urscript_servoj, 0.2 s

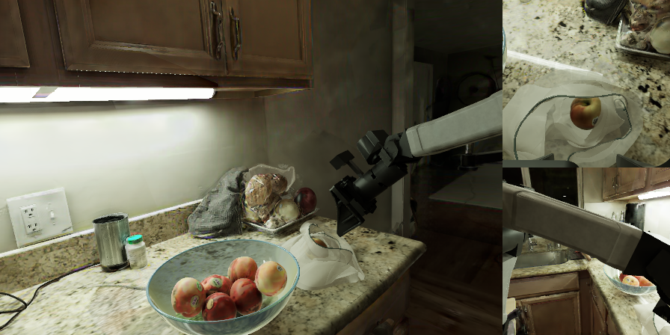R joints -39 111 92 -30 -28 -28, 420 -264 107, 74 0 -67, -1 -100 0, 73. Camera 232 428 388, 54 -82 -17, -84 -54 -8
servoj([-0.6854, 1.9452, 1.6100, -0.5206, -0.4881, -0.4948])
rq_move(3)

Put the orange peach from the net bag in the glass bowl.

servoj([-0.6878, 1.9658, 1.6065, -0.4890, -0.5116, -0.5039])
